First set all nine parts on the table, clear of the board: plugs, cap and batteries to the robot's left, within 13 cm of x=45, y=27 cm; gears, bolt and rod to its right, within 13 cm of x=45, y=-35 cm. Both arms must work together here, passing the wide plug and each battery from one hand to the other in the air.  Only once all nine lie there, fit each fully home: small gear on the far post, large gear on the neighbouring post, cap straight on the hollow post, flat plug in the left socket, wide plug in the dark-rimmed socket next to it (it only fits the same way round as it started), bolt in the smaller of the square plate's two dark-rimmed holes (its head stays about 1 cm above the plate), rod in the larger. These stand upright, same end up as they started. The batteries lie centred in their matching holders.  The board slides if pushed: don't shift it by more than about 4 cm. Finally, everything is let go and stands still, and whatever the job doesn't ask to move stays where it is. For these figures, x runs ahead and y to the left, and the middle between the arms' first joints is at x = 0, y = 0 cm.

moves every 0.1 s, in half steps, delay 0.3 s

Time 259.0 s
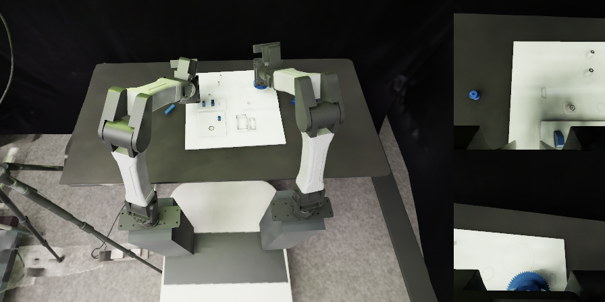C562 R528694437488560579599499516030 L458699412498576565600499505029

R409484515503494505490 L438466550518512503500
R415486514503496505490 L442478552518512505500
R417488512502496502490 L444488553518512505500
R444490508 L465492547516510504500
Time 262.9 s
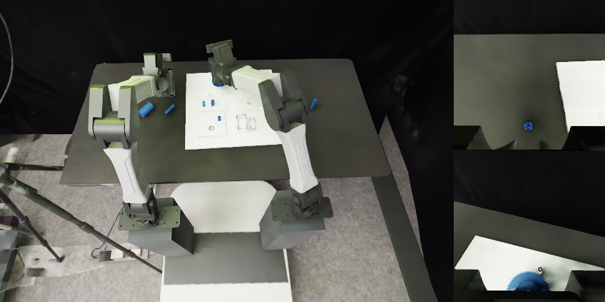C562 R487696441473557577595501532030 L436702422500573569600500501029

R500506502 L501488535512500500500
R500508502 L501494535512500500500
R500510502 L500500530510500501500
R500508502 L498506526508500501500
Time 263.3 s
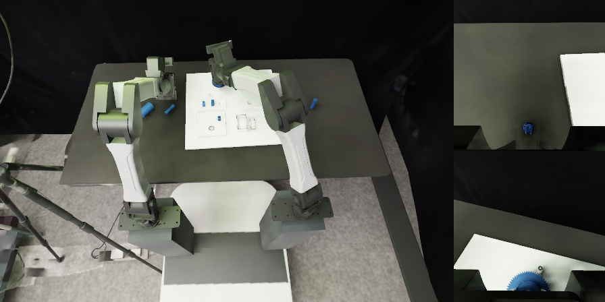C562 R487697440473558577595501532030 L436706424500573568600500501029

R497506504 L499506524508500501500
R497508504 L499498524508500501500
R499510504 L499492524510500501500
R500512502 L499492522508500501500
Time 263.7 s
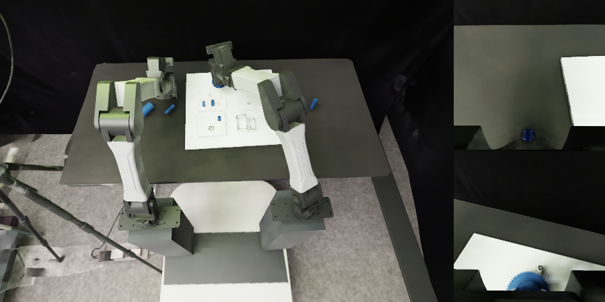C562 R487697441473558577595501532030 L436708425500573568600500501029

R500512502 L499492520508500501500
R500512500 L499490520508500501500
R500510500 L497492518508500501500
R500510500 L498492516508500501500
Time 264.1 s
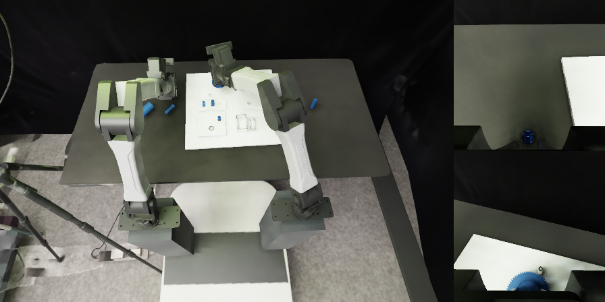C562 R487698441473557577595501532030 L436708425500573569600500501029

R500508500 L498492512
R502508500 L499494506
R502506500
R500504498
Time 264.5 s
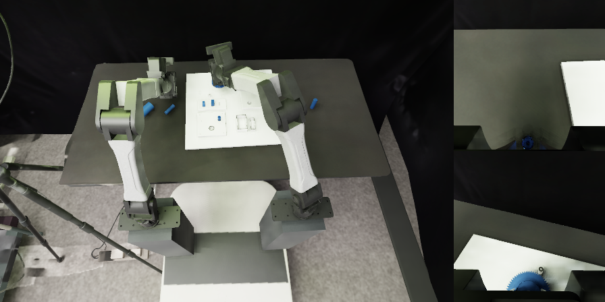C562 R487698441473557577595501532030 L436707427500571571600500501029

R502504498
R503506496
R502504498
hold
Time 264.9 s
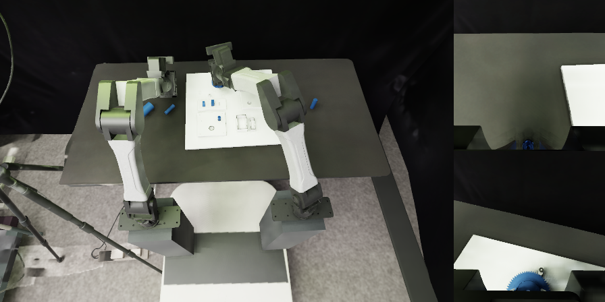C562 R486699441473557578595501532030 L436707428499570572600500501029

hold
hold
R500502500 L500500498498500500471
R500506500498500500490 L500500498498500500471
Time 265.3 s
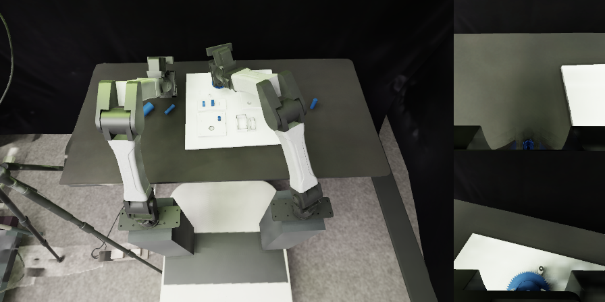C562 R487699441473557578595501532030 L436707428499570572600500501029

R500508500496500499490 L500500498498500500483
R500512500494500497490 L500500498498500500491
R500514500494500497490 L500502498498500500491
R500514502492500497490 L500502498498500500491
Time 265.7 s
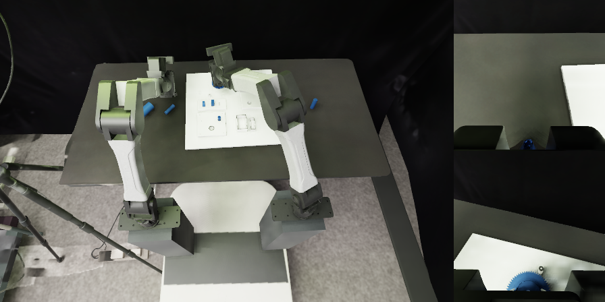C562 R487699441473557578595501532030 L436707428499570572600500501010

R500510500492500497490 L500496498
R500506500494500497490 L500488498
L500484498
R500500500 L500480498
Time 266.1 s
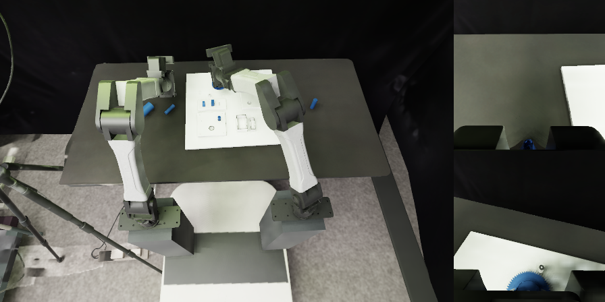C562 R486702441473558577595501532030 L436707428499570571600500501010

R500502500494500497490 L500476498
R500502500494500497490 L500470500
L500468500
L500470502
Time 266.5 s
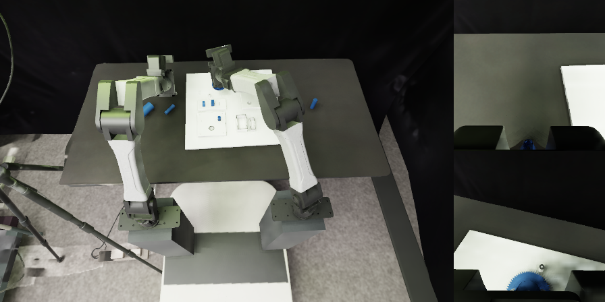C562 R486702441473559576595501532030 L436706428499571570600500501010

L500474500
L500472502
L499472504506500499491
L499472504506500499491
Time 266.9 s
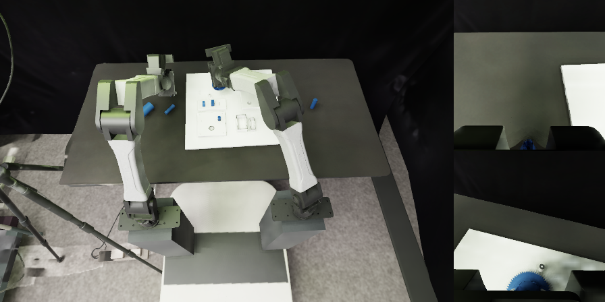C562 R486702441474560575595500532030 L436706427499572569600500501010

L499472504506500499491
L499474504506500499491
L500484502
hold
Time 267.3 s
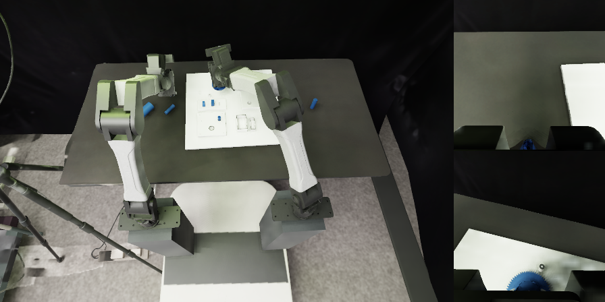C562 R486702441474560575595500532030 L436704427499572570600500501010

L500506500
L500508498
L500508498
L502508498
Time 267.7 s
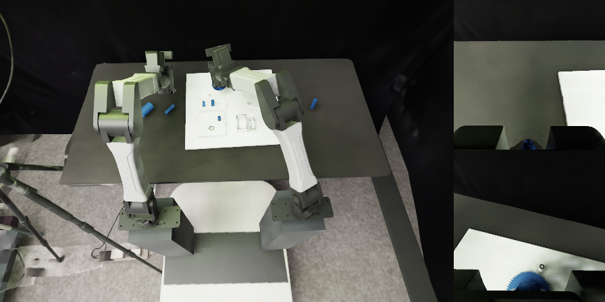C562 R486702441474560575595500532030 L436701428499570571600500501010

L500508498
L500508498
L498508500
L500508498
L500508498
R500500500500500500514 L500508498
R500500500500500500514 L500508500
R500500500500500500512 L500506498
L500506498
R500478500 L500506498
R501458496 L500508498
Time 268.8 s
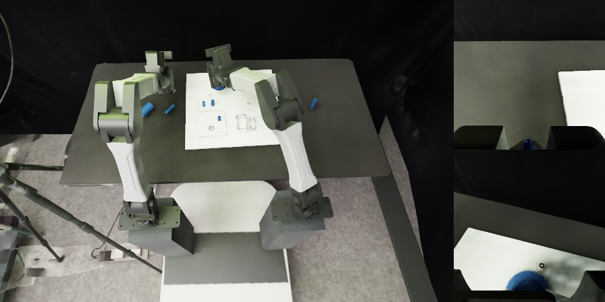C562 R487702441475561575595500532043 L436701428499570571600500501010

R501440490 L500506498
R501418490 L500506498
R527418484506504503490 L500506498
R550422479509506505490 L498506498
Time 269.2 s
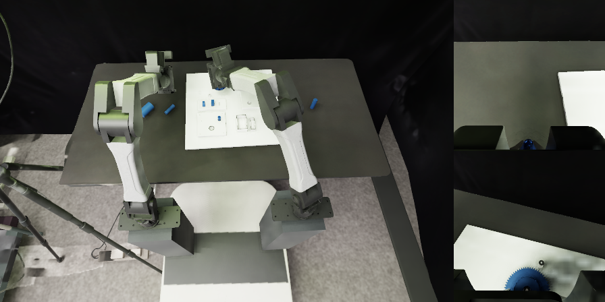C562 R487703440475563573595500532042 L436701428499570572600500501010

R570432474511510506500 L502478498
R584450476509512505505 L507448497
R589462485511512506500 L535442495502504498491
R585464484511512506500 L561434497507508497491
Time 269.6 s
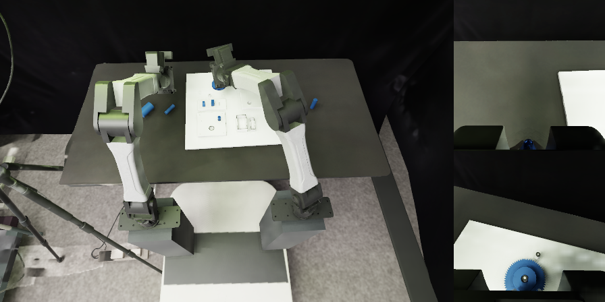C562 R494698434477565572595499530033 L436702427499570571600500501010

R579460483513510506500 L587438496513512496491
R573452484515508506500 L600442496515514496491
R573448486517508507500 L596450496515512496491
R575450487517508507500 L587458496515508496491
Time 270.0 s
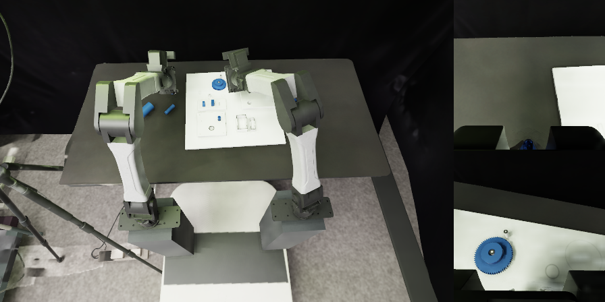C562 R507701430484567572597499523032 L443700426503571570600499497010

R577456485518508505500 L583462496517506496491
R577460483516506504500 L583460498517506496491
R576464481516506502500 L587458498519506495491
R575462483516506502500 L589456503519508495491
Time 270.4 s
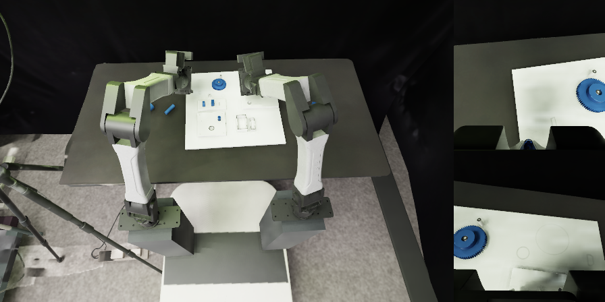C562 R520699425488566574599499517032 L459699424510569571599498488010

R575462483516506502500 L576478505519504495491
R575462483516506502500 L564500505515502494491
R576466481516504502500 L536506505511498495491
R576468479514504500500 L515506506507496497491
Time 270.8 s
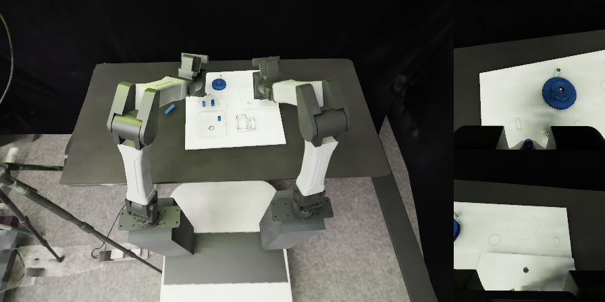C562 R535700420493566575600499510032 L474698423517564575598498480010

R576470479514504500500 L501500508504494499491
R574470478514504500500 L499494508504494499491
R570470480514504500500 L499494506
R561472483514502500500 L499496504
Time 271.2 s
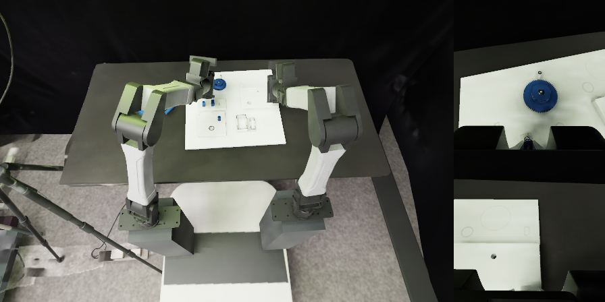C562 R548700416497566575600500504032 L477699423518562576598497480010

R548472487514500498500
R527472494514498498500
R521472495512496498500
R519470497512496500500
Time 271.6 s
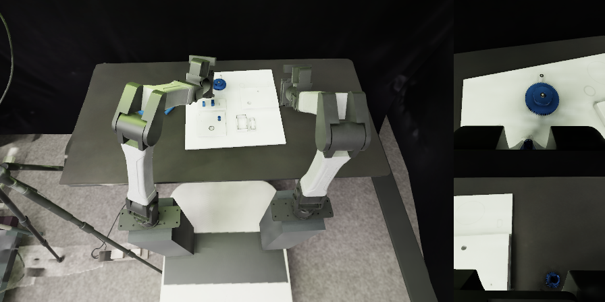C562 R558700412501566576600500499032 L477699424516561577598497482010

R523470495512498500500
R525472494512500498500
R519476493512500498500
R517476494510498497500
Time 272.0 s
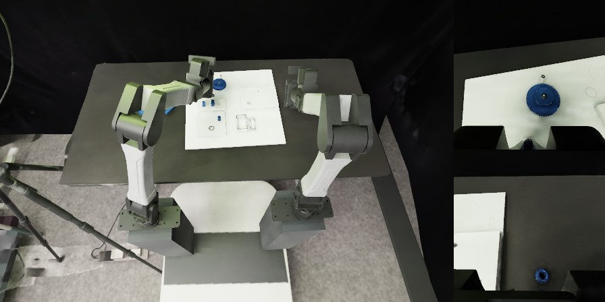C562 R561700411500565576600500499032 L477699424516561578598497482010

R519476495512498498500
R519474497512498498500
R512474498512498498500
R506472499512498498500
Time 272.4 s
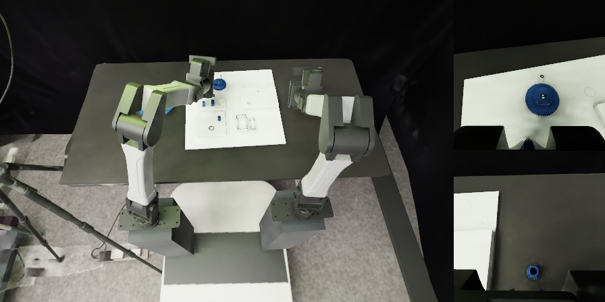C562 R564700410501565576600500498032 L477699424516561578598497482010

R502472500512498498500
R502472500512498498500
R504472503510498497500
R502474502510498497500
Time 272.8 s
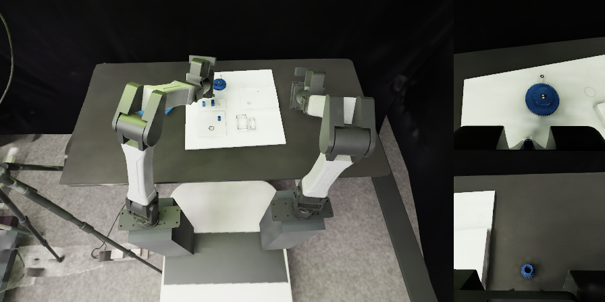C562 R565700410502565576600500497032 L477699423516561578598497482010

R504476503510498497500
R502486502506498499500
R502496500
hold
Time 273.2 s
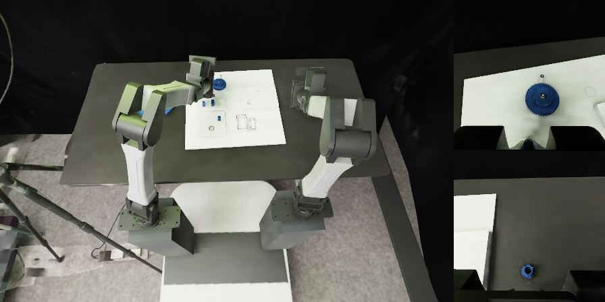C562 R565697410502562578600500498032 L477699423516561578598497482010

hold
hold
R500514514 L500504500
R498522526 L500506500
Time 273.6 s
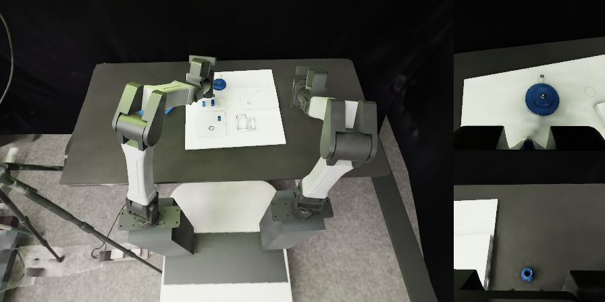C562 R565696410501561579600499499032 L477699423516561578598497482010

R498522526 L500506500
R499524532 L500508502
R499514536 L500508502
R498508540 L500508502
R497508536 L500508502
R498510530 L499506504
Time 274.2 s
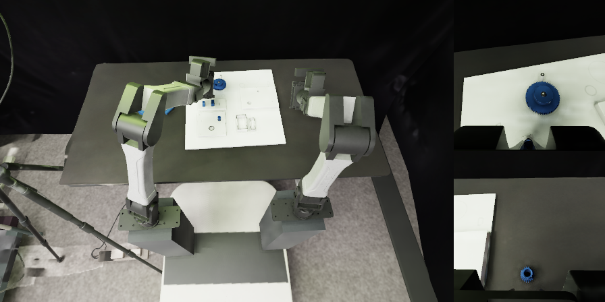C562 R565701412501563578600500499032 L477700423516561577598497482010

R499508524 L501504506
R499510524 L501504504
R497510524 L499504504
R497508524 L499502504
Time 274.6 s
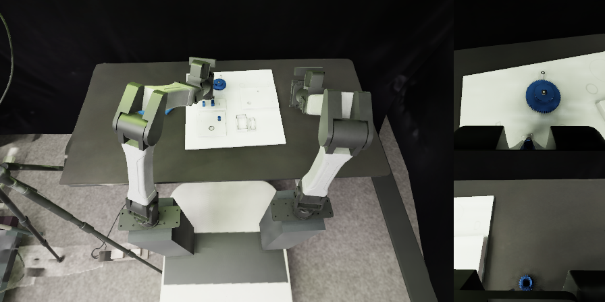C562 R566703414501562578600499499032 L477701423516562577598497482010

R497506520 L499504504
R497502518 L501504504
R497500518 L501506504
R497500518 L501506506
